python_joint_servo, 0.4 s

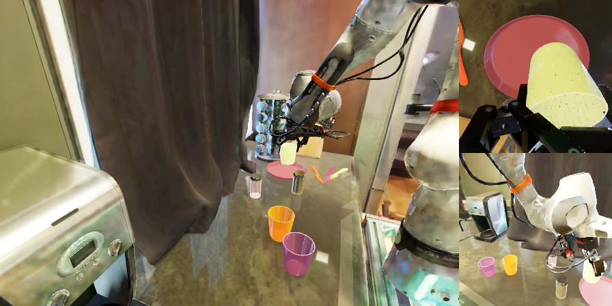R joints -40 4 -3 -143 -16 165 33, 399 -375 136, 16 -28 -95, 88 48 1, 76. Camera 235 544 502, 40 -83 -38, -90 -43 -1
arm.servo_j([-0.700, 0.061, -0.056, -2.499, -0.279, 2.883, 0.575])
arm.gripper.move(0.076)

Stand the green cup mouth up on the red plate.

arm.servo_j([-0.621, 0.308, -0.247, -2.411, -0.520, 3.158, 0.718])
arm.gripper.move(0.037)
